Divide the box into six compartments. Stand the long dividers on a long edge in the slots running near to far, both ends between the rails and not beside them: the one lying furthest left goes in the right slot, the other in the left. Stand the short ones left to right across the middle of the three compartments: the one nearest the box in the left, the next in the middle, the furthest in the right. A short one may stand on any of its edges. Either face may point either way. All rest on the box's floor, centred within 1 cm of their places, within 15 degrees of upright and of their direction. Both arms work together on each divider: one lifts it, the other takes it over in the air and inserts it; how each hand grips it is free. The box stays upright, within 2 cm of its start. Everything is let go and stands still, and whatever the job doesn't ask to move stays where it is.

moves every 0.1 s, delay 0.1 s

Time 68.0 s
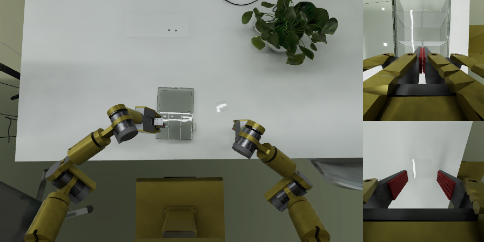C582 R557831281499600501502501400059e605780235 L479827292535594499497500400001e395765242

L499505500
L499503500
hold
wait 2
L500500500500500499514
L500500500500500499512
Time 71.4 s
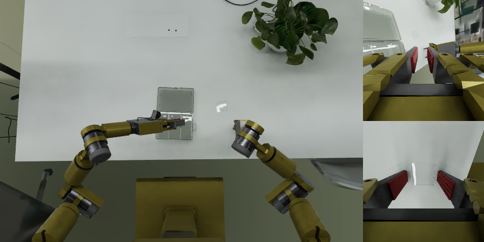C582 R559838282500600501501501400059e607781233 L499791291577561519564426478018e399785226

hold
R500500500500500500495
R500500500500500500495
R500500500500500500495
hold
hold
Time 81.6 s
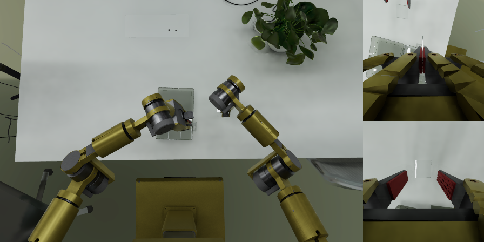C582 R542829315501600501512501401060e584748252 L506805291528596495516490402001e421735250

R501503499e507497502 L496517498507515506499
Re507494503 L496521498503507502499
R502500501 L498519499501501498499
L499512500
L499504500e504509497
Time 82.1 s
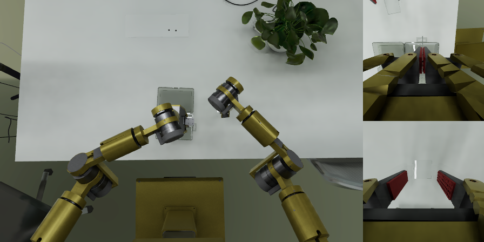C582 R542831315501600501512501401060e585748253 L503812290521598500497500400001e424738248

Le506505497
L502501498
hold
hold
hold
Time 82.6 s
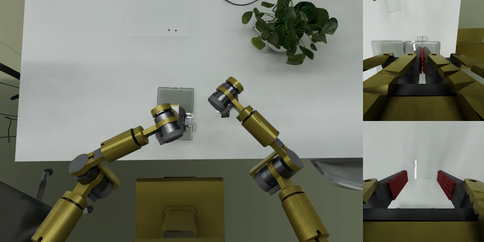C582 R542831315501600501512501401060e585748253 L503813291521598500498501400001e424740247

hold
L501502501499501500499
L502505502
L501508501
L501509500500500498499
L500505499
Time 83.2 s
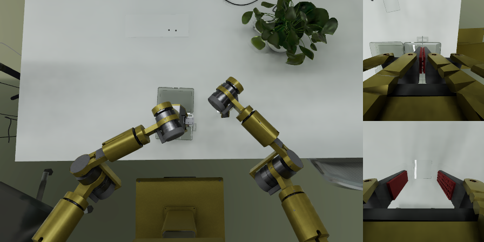C582 R542831315501600501512501401060e585748253 L504815291522598499497500400001e425740247

L499502499e501506498
Le504503498
hold
hold
hold
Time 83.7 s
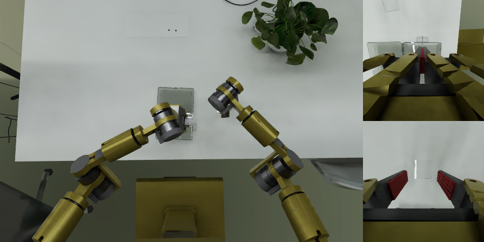C582 R542831315501600501512501401060e585748253 L504816291523597499497500400000e424743247

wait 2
L500501501
L500502501
L499502501
L499502501500500499500
L500502501
L500503501
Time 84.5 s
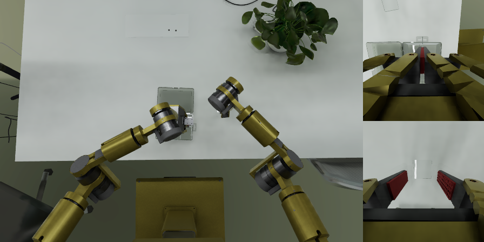C582 R542831315501600501512501401060e585748253 L504817291524597499496500400000e424744247

L501502500500501499500
L501502500
L501502500500500499500e500508498
L501502500e500508497
L501502499
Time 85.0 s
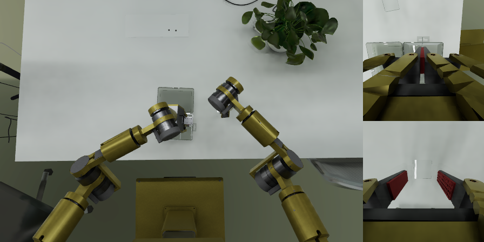C582 R542831315501600501512501401060e585748253 L504818291525597499496500400000e424745246

hold
hold
hold
hold
hold
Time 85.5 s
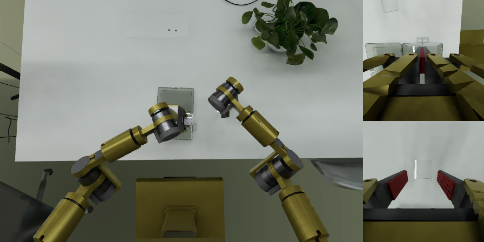C582 R542831315501600501512501401060e585748253 L504818291525597499496500400000e423747246

hold
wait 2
L501500500500499496499
L501500499501499493499
L498502499500499494499
L498502500500499496499
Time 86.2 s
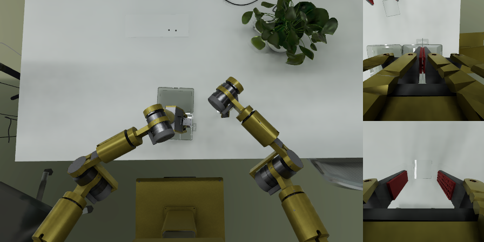C582 R542831315501600501512501401060e585748253 L505818291531595500496501400001e419751246

L498502500500499496499
L499502499499500496499
L498502500499500496499
L498502501499500496499
L498502501499500497499
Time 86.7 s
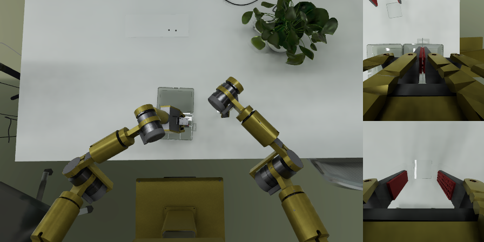C582 R542831315501600501512501401060e585748253 L504819291538592500498501400001e414756245

L498502501499500497499
hold
hold
Le496497502
Le496497502
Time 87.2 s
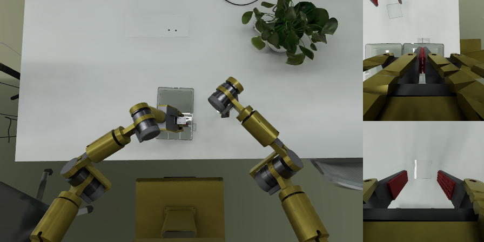C582 R542831315501600501512501401060e585748253 L503819292541591499497500400001e411757245

hold
hold
hold
L500501499500501499499
L499501499
L499502500
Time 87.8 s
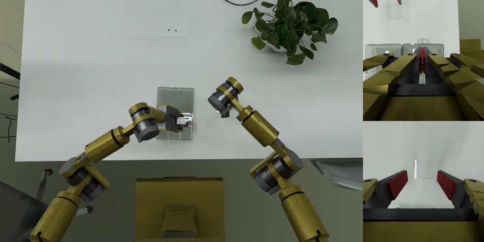C582 R542831315501600501512501401060e585748253 L503819292542591499497500400001e410757245

L499502500500500499499
L499502500
L499503499500501499499
L500503499
L500503500500500498499
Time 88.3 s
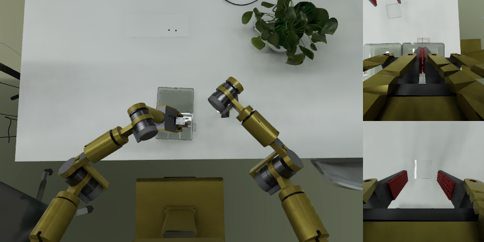C582 R542831315501600501512501401060e585748253 L503820292543590499496500400001e409758245

L500500500500500500499
L500500500500500500499
L501499500
hold
hold
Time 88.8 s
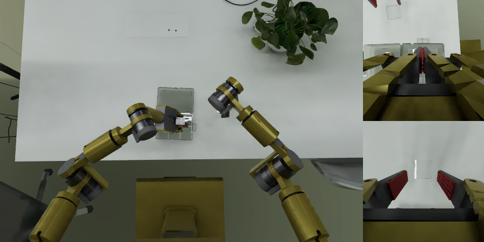C582 R542831315501600501512501401060e585748253 L503820291544590498496500400001e409759245

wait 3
L499500499
hold
hold
L500501500
L500502500500500499499
L500502500
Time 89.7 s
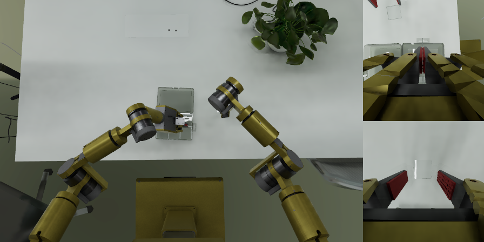C582 R542831315501600501512501401060e585748253 L503820291545589499496500400001e408759245

L499503500
L500500500
L500500500
L500499500
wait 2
L499500499
hold
L500500499
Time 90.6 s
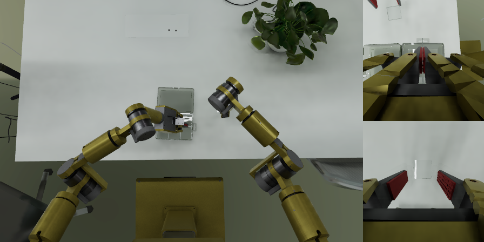C582 R542831315501600501512501401060e585748253 L503821291545589499496500400001e408760244

L500500499
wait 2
L499501499
L499502499
L499502500
L499502500500500499499
hold
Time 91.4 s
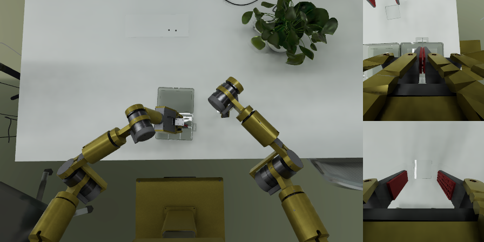C582 R542831315501600501512501401060e585748253 L503821291545589498496500400001e407760244

hold
hold
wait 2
L500502501
L500502501
L500502500
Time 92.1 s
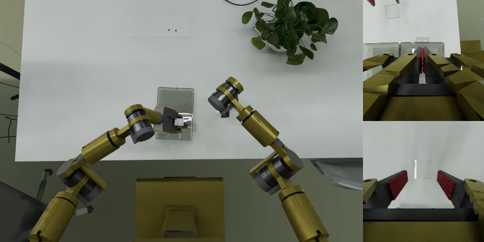C582 R542831315501600501512501401060e585748253 L503822291546589498496500400001e407761244

L500502500
L500502501500500499499
L499502501
L499502500
L500502500
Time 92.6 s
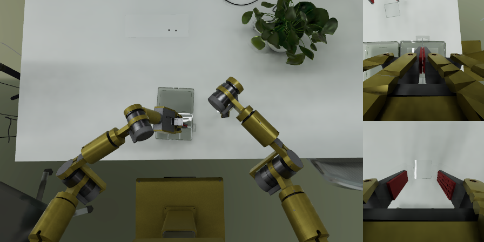C582 R542831315501600501512501401060e585748253 L502823291547589498496500400001e406762243

L500502500
L500502500
L500502500
L500502500
L500503500500500499499
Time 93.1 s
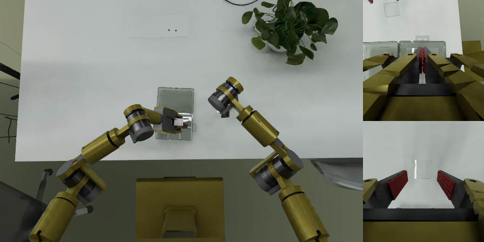C582 R542831315501600501512501401060e585748253 L503824291547588498496500400001e406762243

L500503500
L499503500
hold
L500502500
L501502500
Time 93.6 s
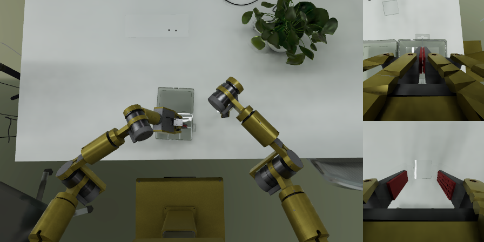C582 R542831315501600501512501401060e585748253 L502825291547588498496500400001e406763243

L500502500
L500502500
L500503500
L500503500
L500502499500500499499
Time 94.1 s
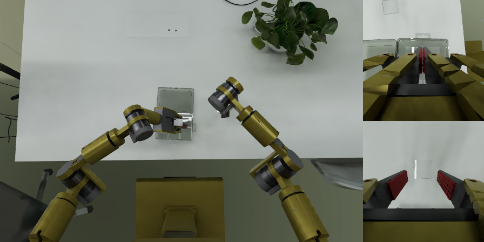C582 R542831315501600501512501401060e585748253 L502826291548588498496500400001e406763243

L500501500
L499502500
L500502500
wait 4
L500500500500500500514
L500500500500500500512
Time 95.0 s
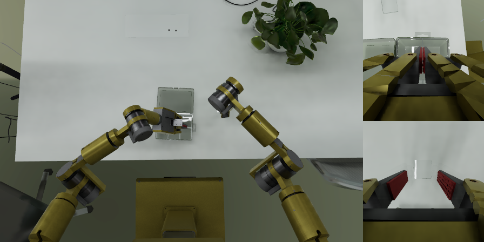C582 R542831315501600501512501401060e585748253 L502827291548588498496500400001e405764242

L500500500500500500510
hold
hold
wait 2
R502504500500499501500 L500500500500500500510
R505509501 L500500500500500500510
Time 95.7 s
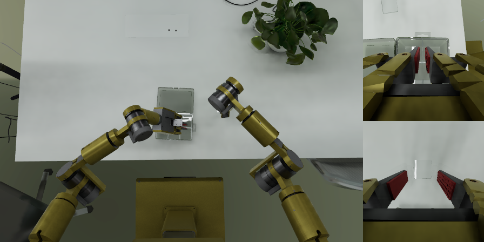C582 R543832315501600501512501401060e585748253 L502827291548588498496500400011e405764242

R507515501500499500500 L495492500500500500508
R505518500499498500500 L491483500
R504514500 L492468502498497499500
R501508500 L494455504496494498500
R500504500 L498460510488481493500
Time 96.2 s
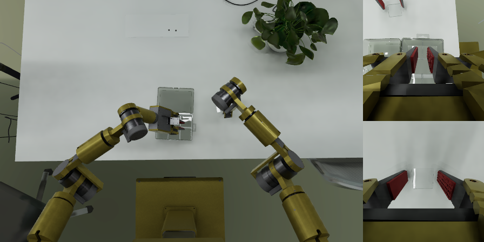C582 R546838316501600500513500401060e586750252 L499818291549587498499498400018e403763243

L501471515479468488500
Re505498502 L501477516476465487500
Re505498502 L500477516476465487500
L500476516477465487500e485515491
L500477516477465487500e486517489
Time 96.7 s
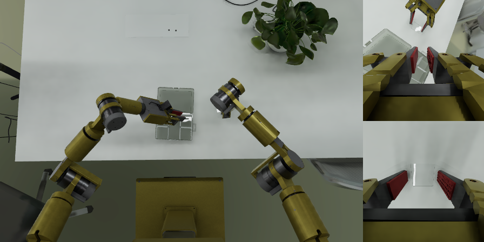C582 R544839316500600500515500401060e586749252 L499802299567574501549456425018e399765242

L499480514479468488500
L501481513481471489500
L500487509487480493500
L500492505492488495500
L500496502496495498500
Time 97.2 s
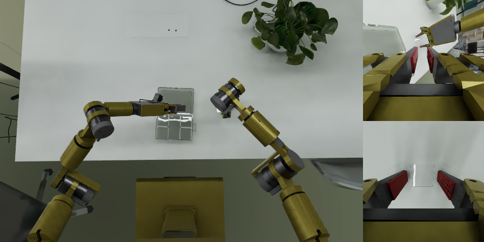C582 R544839316500600500515500401060e586749252 L499793306576563515564428475018e396773236

L500500500e496498501
Le495498501
hold
hold
hold
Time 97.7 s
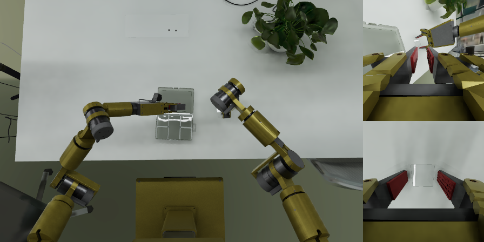C582 R544839316500600500515500401060e586749252 L499792306577562516564427478018e396773236

R500500500500500500495
R500502500500500500495
R500503500500500500495
R500502499
hold
hold
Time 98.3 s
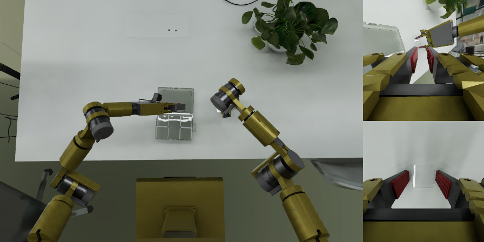C582 R545840316500600500514500401054e586750252 L499792306576562516564427478018e396773236

R500501500500500500495
R500502500500500500495
R500501500500500500495
R501501499500500500495
R500499499500500500495
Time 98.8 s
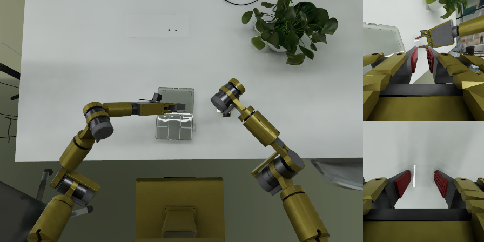C582 R545839316500600500514500401048e586750252 L499792306577562516564427478018e396773236

R501500500500500500495
R500500500500500500495
R500500500500500500495
R500500500500500500495
R500501500500500500495
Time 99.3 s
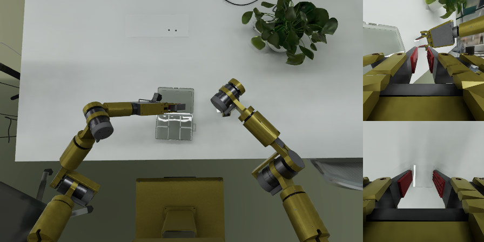C582 R545839315500600500515500401042e586750252 L499792306577562516564427478018e396773236

R499501500500500500495
R500500500500500500495
R500500500500500500495
R500499500500500505509
R500498500499500509500
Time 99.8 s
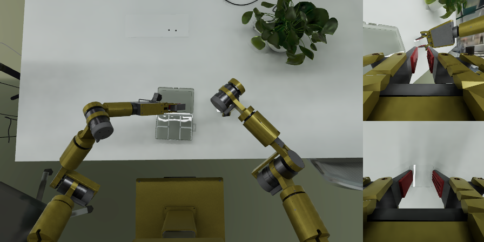C582 R544839315499600500515501401041e587750252 L499792306577562516564427478018e396773236

R502500500499501510500
R501500500499501510500
R502501499499500505500
hold
hold
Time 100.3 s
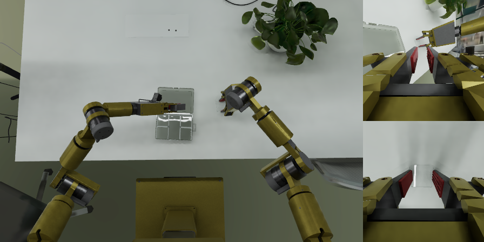C582 R544838316485599499514501401041e596754251 L499792306577562516564427478018e396773236

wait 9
R500493500
R500485500
R494475499501503505500
R489468498501506509500
R481470495502511517500
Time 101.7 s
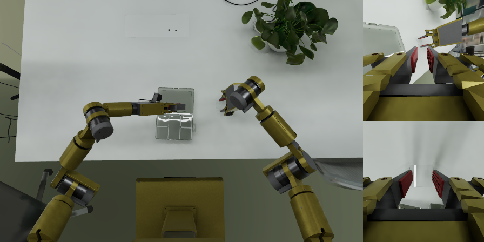C582 R543831315480598500511502401041e599756250 L499792306577562516564427478018e396773236

R471472494503515524500 Le492497502
R472475492502516526500 L506504501e495498501
R471475492502516526500 L510509502500499500500
R474478492503515524500 L522517503
R476480492502514522500 L531525504
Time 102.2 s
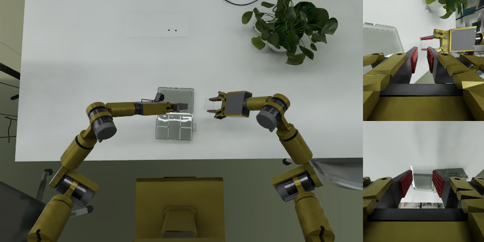C582 R527816311442580515481504402041e612773238 L503794307577562517564426479018e396773237

R483486494501509515500e494531470 L525520503
R489492496501505509500e492520479 L517513502e502496503
R494496498501503505500 L508506501e496496504
L501502500
hold
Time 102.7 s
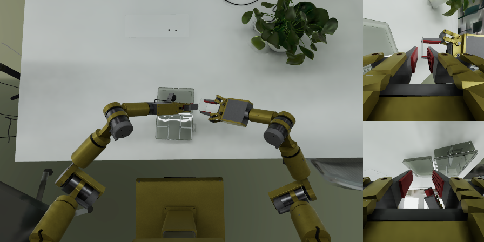C582 R521811309429566525468501405041e612786226 L512803309576562517564427479019e401772237

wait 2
L502501501
L504502501
L507506501
L511508502
L513508502500500500496e500495504
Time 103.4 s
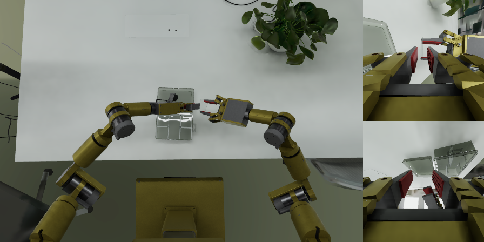C582 R521811309429566525468501405041e612786226 L514804309577562517564426480019e402772237

L513508502e498493505
L507507502501500500495
L505505501
L502502500500500500485
L501501499500500500485e496497503
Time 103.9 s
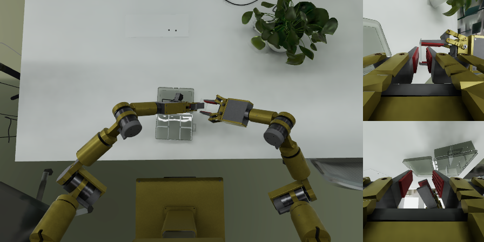C582 R521811309429566525468501405041e612786226 L518807310577562517564426479010e403770239

L500500500500500500494e496497503
hold
hold
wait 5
R500500500500500500514
R500500500500500500511
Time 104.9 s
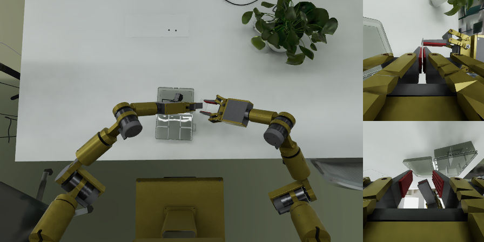C582 R521811309429566525468501405042e612786226 L518808310576562518565427479001e402769239

R500500500500500500509
hold
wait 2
R501499499500500500510
R502498499500500500510
R507493497500500500508 L498500498502504502499
